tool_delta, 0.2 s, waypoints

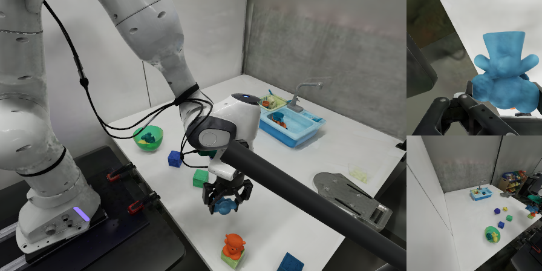R 60 573 358, -11 97 -21, 97 16 21, 73. Camera 752, 0 63 78, 100 0 0

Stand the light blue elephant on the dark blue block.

R439549450504456514460
